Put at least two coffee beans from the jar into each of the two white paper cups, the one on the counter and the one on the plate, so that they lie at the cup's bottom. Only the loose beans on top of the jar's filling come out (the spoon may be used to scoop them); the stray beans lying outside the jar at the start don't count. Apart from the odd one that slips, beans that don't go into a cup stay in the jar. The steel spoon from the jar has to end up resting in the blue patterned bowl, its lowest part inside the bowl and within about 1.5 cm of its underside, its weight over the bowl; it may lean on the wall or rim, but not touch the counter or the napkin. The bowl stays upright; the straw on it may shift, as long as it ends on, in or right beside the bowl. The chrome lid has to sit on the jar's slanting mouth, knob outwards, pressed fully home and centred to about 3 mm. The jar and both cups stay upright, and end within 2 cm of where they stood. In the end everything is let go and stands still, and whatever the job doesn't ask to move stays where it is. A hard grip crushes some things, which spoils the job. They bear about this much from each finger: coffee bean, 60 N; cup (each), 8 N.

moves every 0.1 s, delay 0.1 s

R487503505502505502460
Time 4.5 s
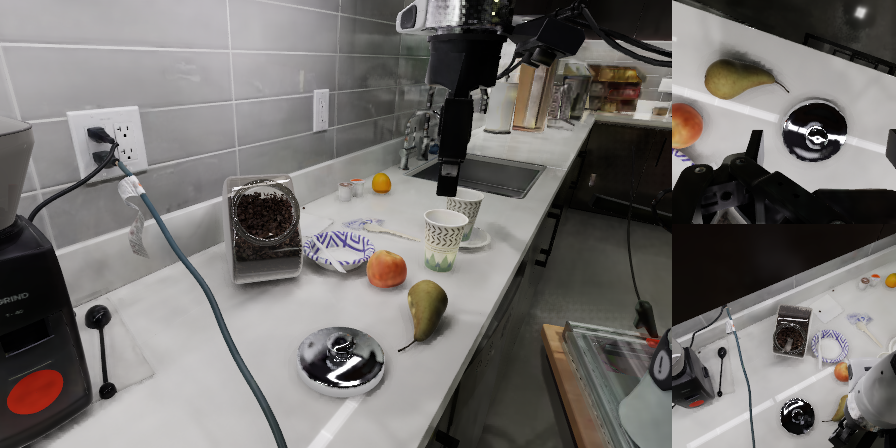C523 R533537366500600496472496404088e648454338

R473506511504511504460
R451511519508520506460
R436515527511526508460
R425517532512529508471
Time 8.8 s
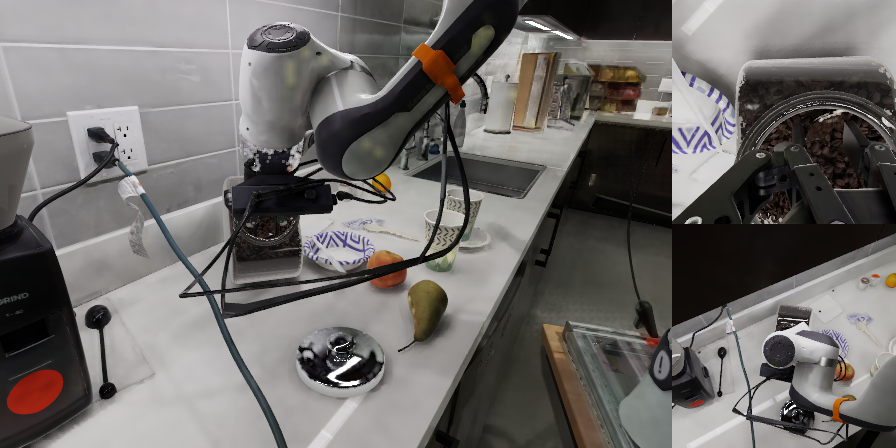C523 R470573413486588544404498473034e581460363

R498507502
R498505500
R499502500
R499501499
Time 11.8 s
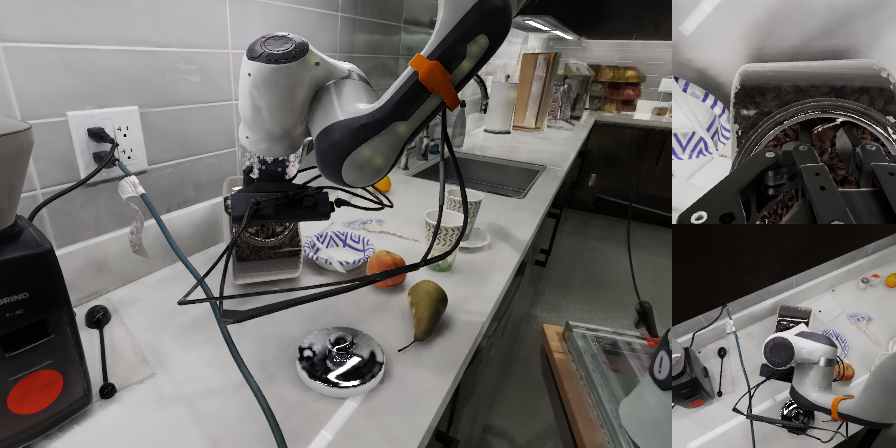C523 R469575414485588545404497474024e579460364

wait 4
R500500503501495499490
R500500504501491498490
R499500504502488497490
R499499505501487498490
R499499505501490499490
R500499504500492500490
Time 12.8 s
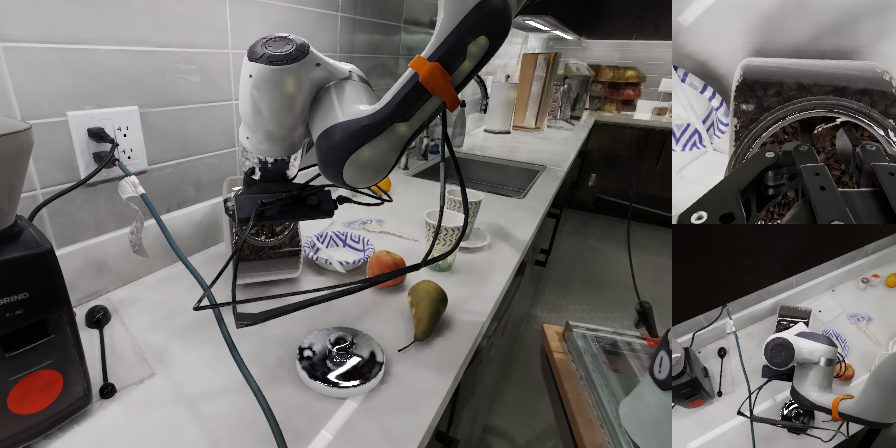C523 R469575414484588545406500467024e579461364

R501497503501495500490
R501494503502496501490
R501489503503496502490
R501485502504497503490
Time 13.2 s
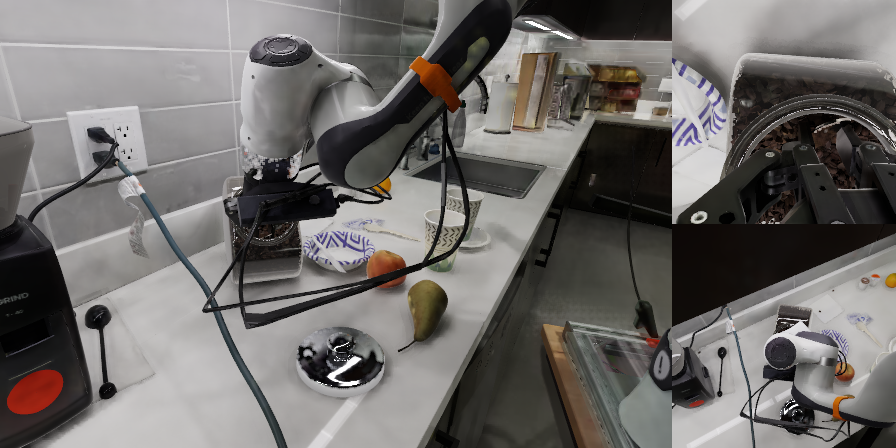C523 R468575414483588545407501464024e580460364

R504475496503499502490
R507466490501502502490
R513455478497504500490
R521449467493506497490
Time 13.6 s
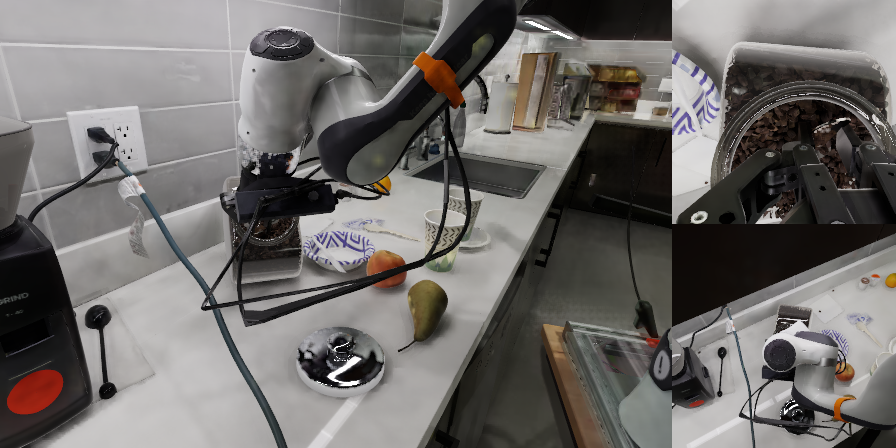C523 R467571413481586547407499463024e581459363

R528448456492506495490
R531450449492504495490
R535457443493503495490
R539464439494503496490
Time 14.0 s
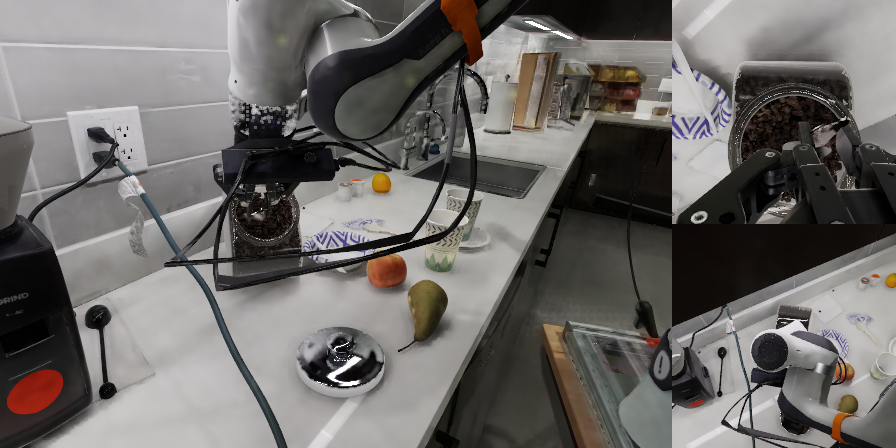C523 R470558401485590541405498470024e588455357

R557472454493507497490
R574478471492511498490
R591484502490517499490
R600489524489521500490
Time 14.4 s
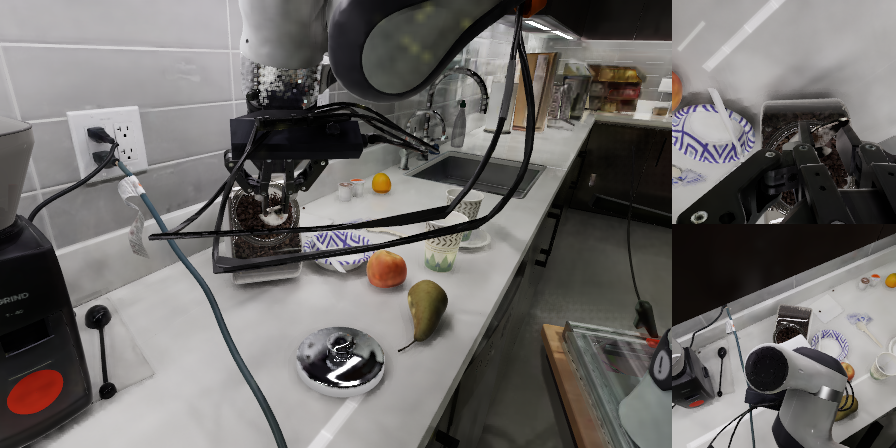C523 R481551386490594534403498477024e600451349

R603492544488525501490
R601494553487527502490
R597496557487528502490
R593496556486528503490
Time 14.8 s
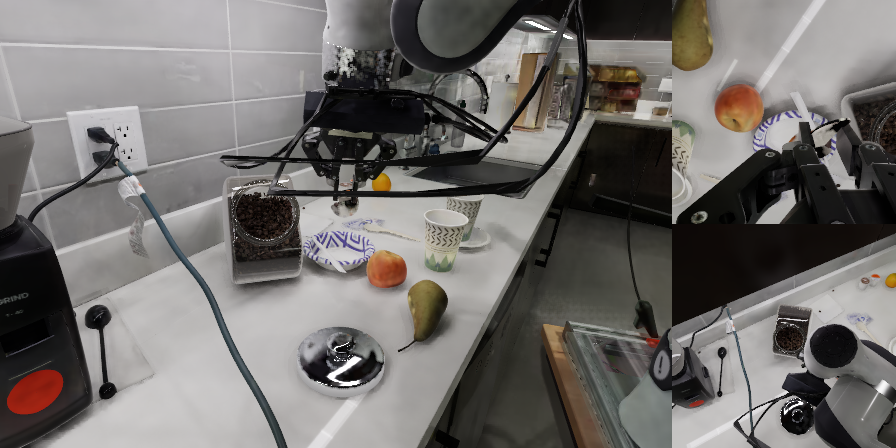C523 R507549399498597525400496504024e616448344

R589497555485528503490
R586497554485528503490
R578497549486525503490
R570497544487523503490
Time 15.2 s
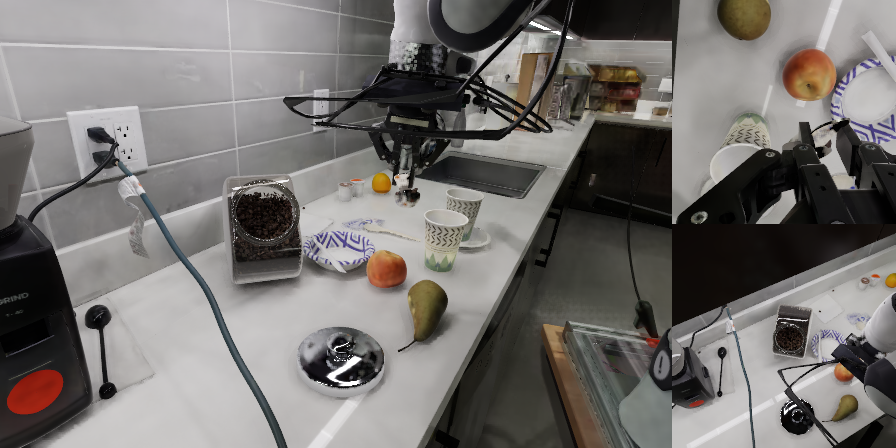C523 R533549418501599511406497535024e624448343

R555497533489519503490
R543496524490515503490
R525494512493508502490
R512493504495503501490
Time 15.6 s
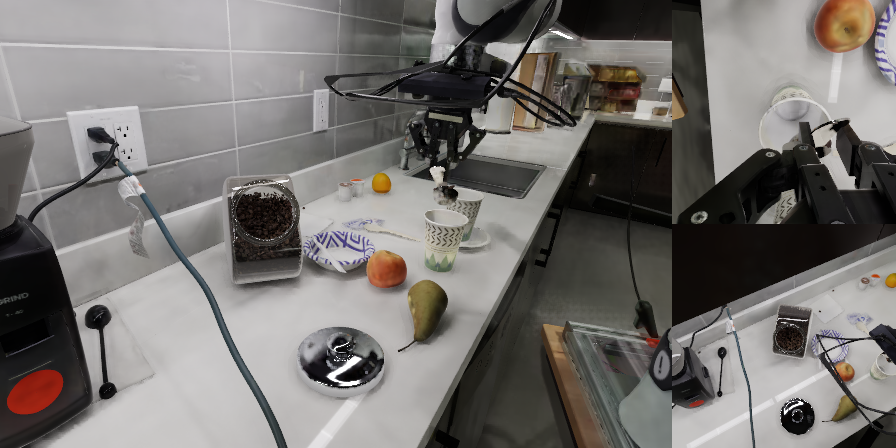C523 R550550430500600502416499554024e627448343

R503493499497500501490
R500493498
R500494498
R500494498
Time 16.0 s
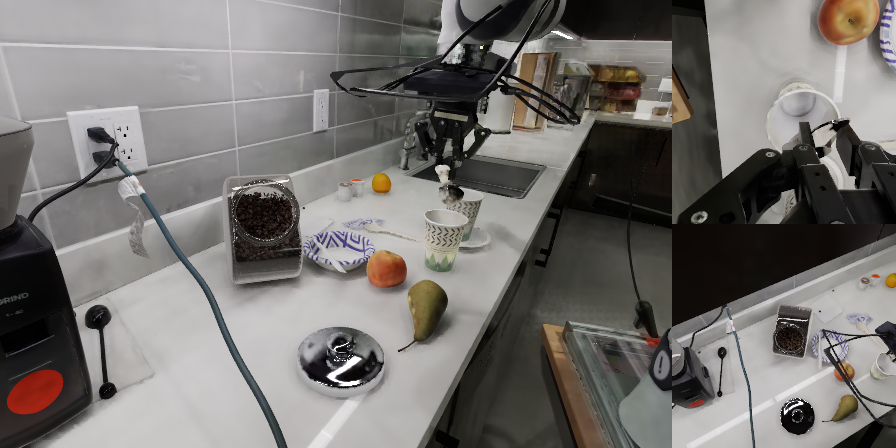C523 R552550431500600500417500556024e627448344

R501494499
R502496500
R502498500
hold
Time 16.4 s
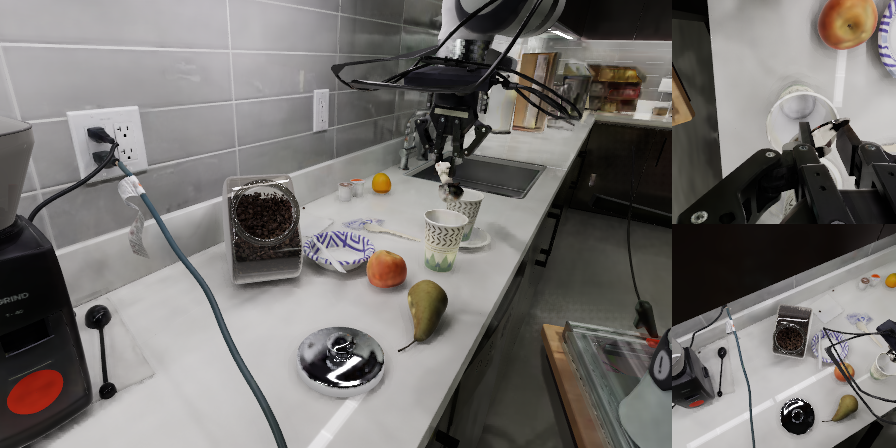C523 R552549430499600498417500555024e627448343

hold
hold
hold
R501504501497501503490
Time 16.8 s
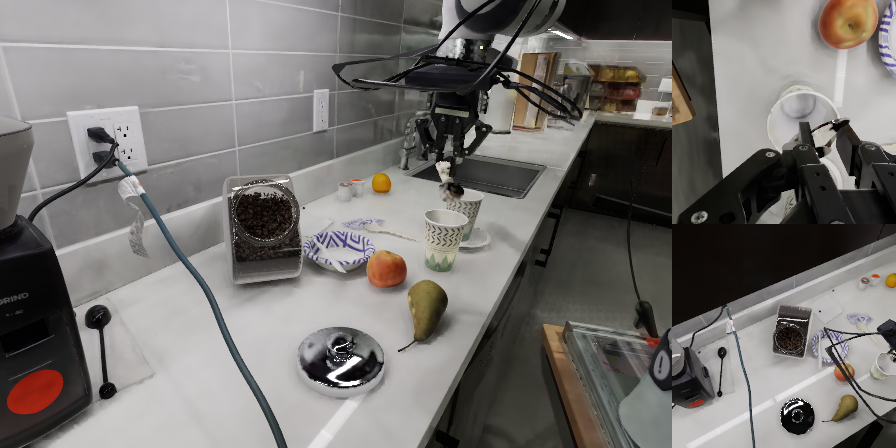C523 R552548430499600498416500555024e627448343

R502509503493501505490
R504516506487500508490
R506522510483500510490
R506527514481500512490
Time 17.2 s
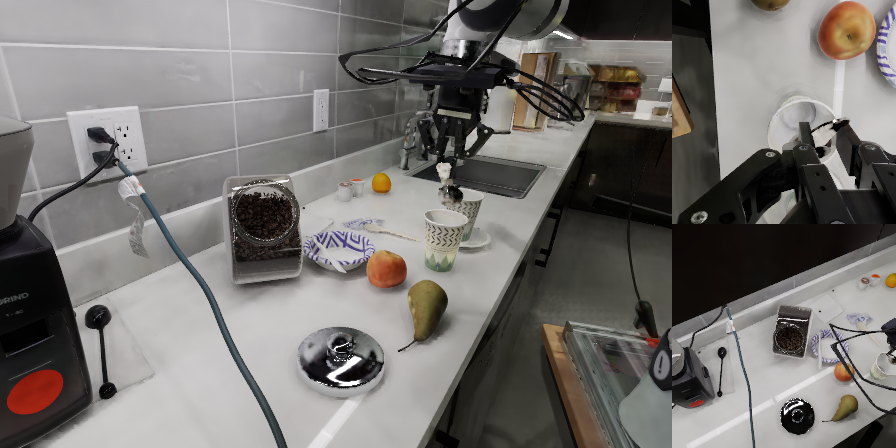C523 R552550430493599491417499555024e626448345

R505528517480500512490
R504529519480500511490
R504529520479500511490
R504527520479500511490
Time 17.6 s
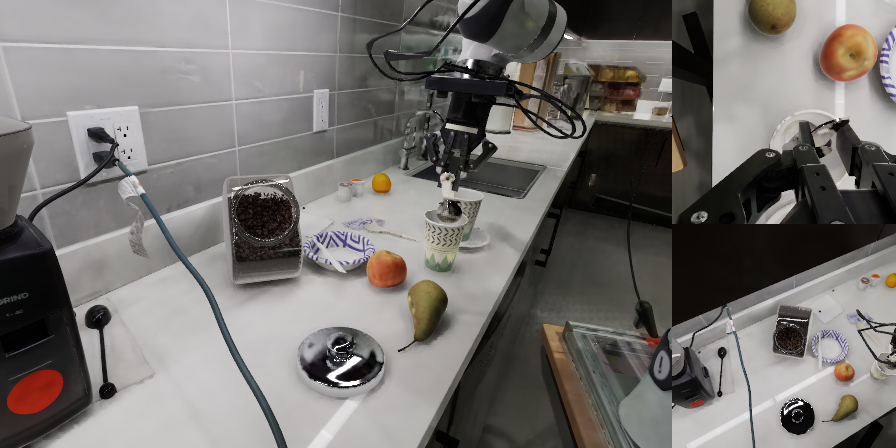C523 R554557432478593471417498555024e621449354

R505525521479500511490
R506522521480500510490
R507520521480499510490
R507517520480499510490
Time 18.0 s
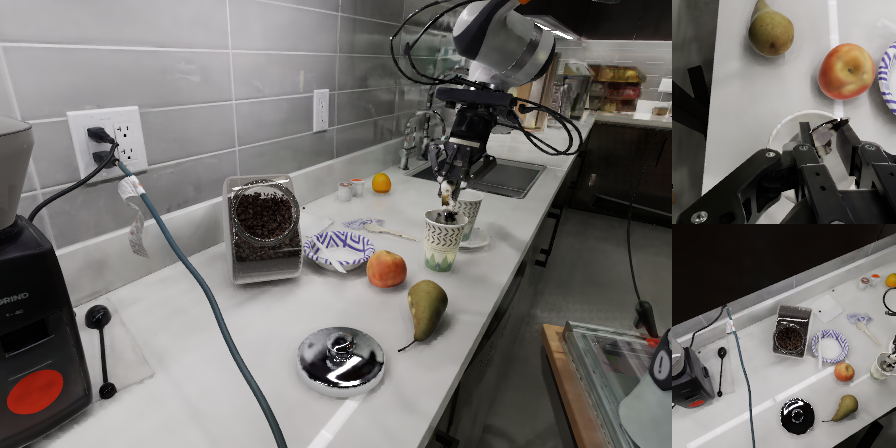C523 R556562434465580452417498556024e612451366

R507516520479499510490
R507515519481500509490
R507515518482500507490
R506514516485499505490
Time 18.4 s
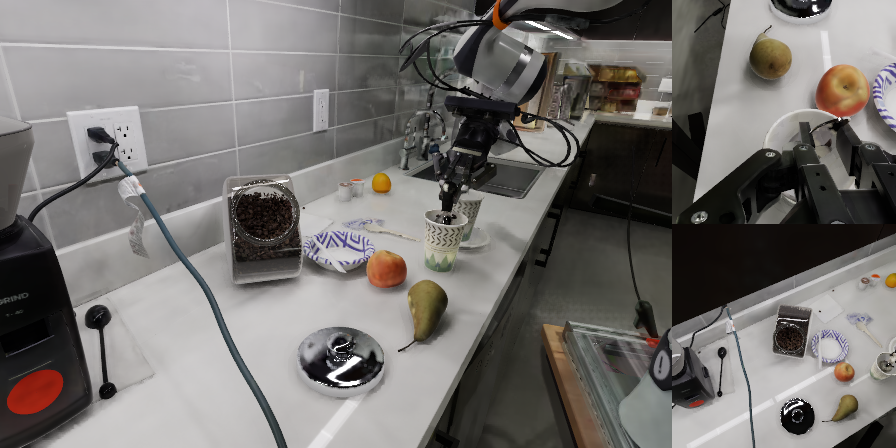C523 R557564437455563437417497556024e604457380

R505512514488499503490
R504511511492499500490
R503509508496500498490
R502507505498500497490
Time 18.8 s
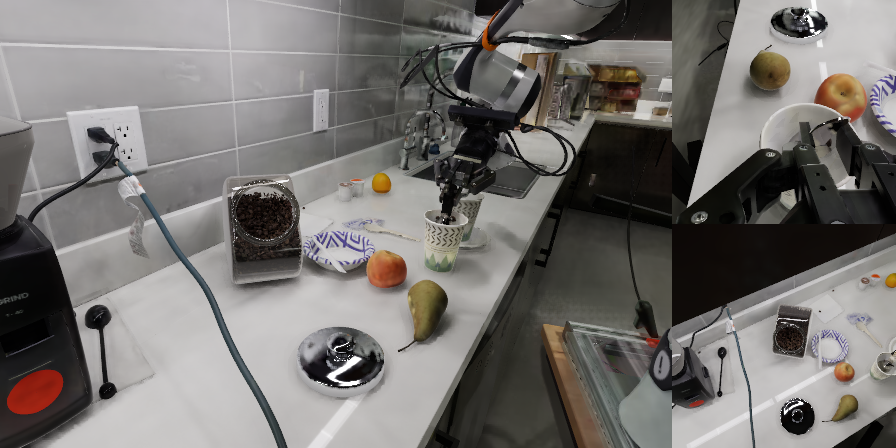C523 R558565440452553430417497555024e600464389

R502505504499500496490
R502491501502500494490
R501478499505501492490
R500457495510501489490
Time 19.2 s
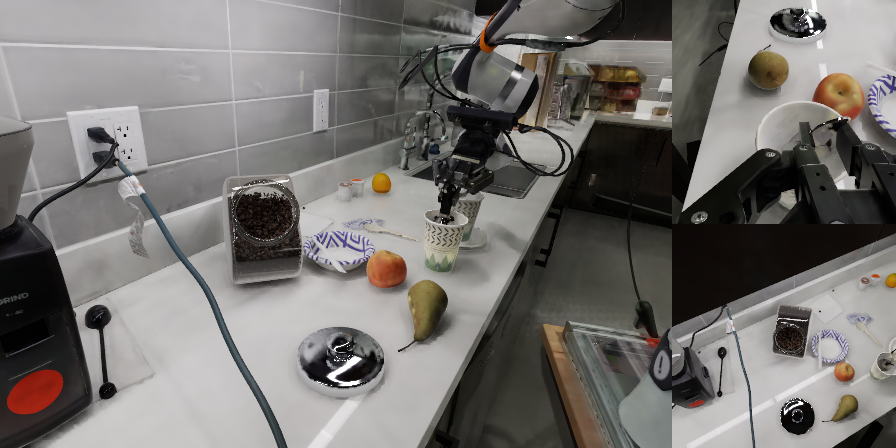C523 R558565441452553430417496555024e600464389

R499439491514501486490
R498445493521501482490
R498459495526502480490
R498481498530503478490
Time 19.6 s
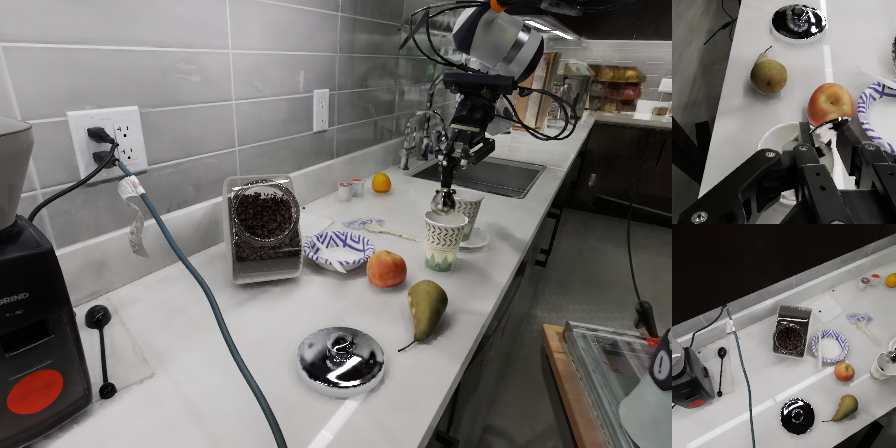C523 R556549442459565437415498553024e605457379

R497497500532504478490
R497507501531504479490
R497511502529503481490
R499510501524503484490
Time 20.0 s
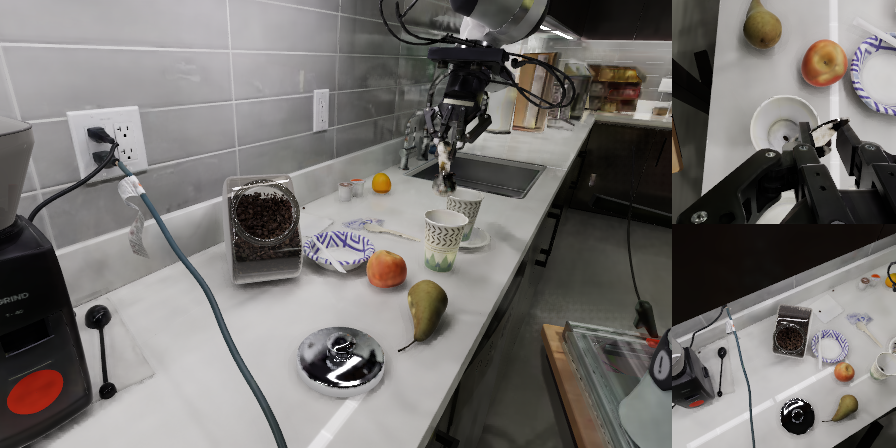C523 R554545444475588460415500553024e612451365

R501509502520503488490
R503508501514503492490
R504507501509502496490
R504506500506502498490
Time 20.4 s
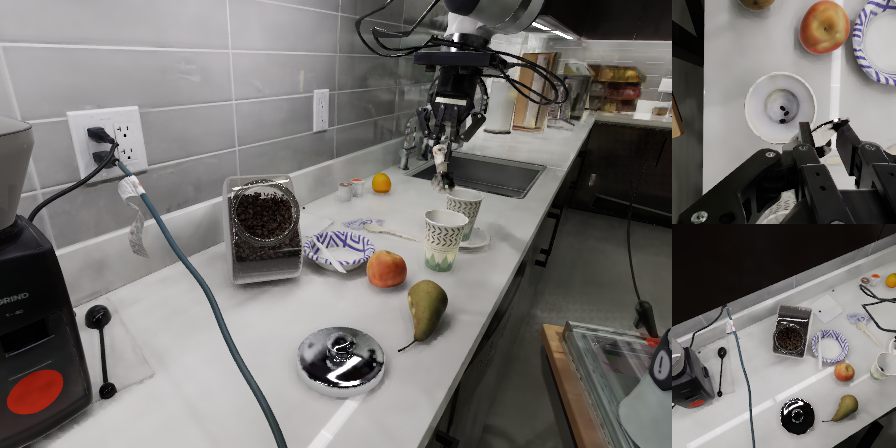C523 R553546444485596475416501554024e616449358

R504506500504502498490
R503506500504502498490
R503505500504502498490
R502504499503501499490
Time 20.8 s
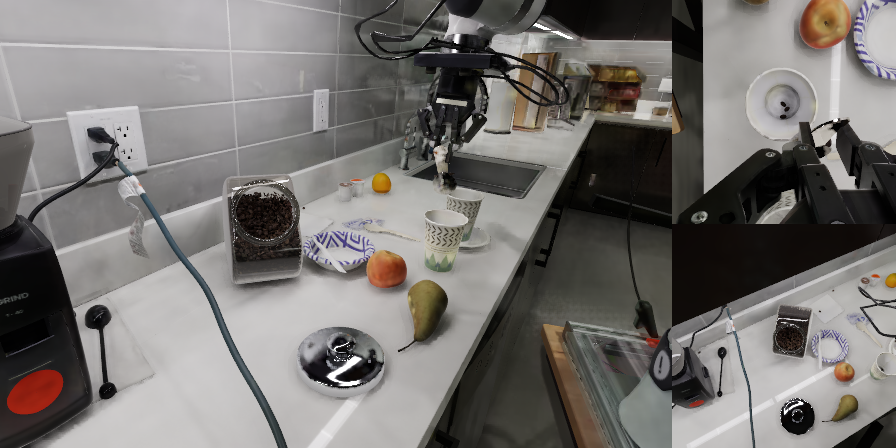C523 R553546445486596477416501555024e617449358

R501502498
hold
hold
hold
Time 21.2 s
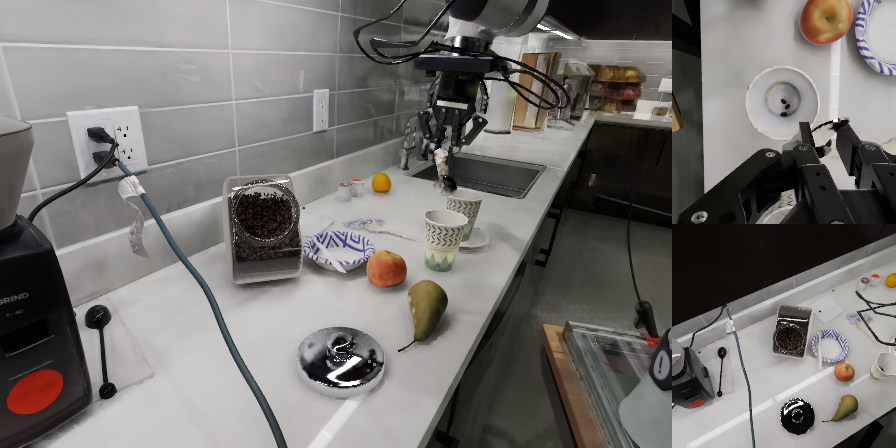C523 R554547444487597480417500555024e618449356

hold
hold
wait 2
R489501489503496499490
R479501478506492499490
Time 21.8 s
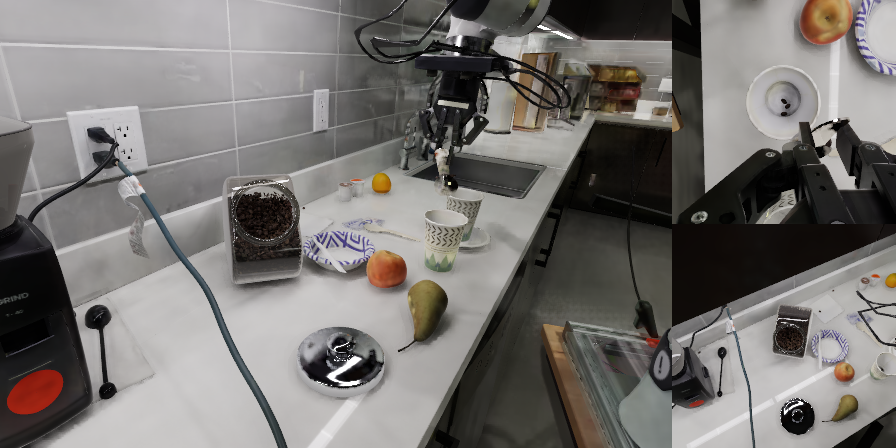C523 R554547444487597480417500555024e618449356

R462501458511486498490
R450500442514483498490
R445499432516480498490
R445498429517479498490
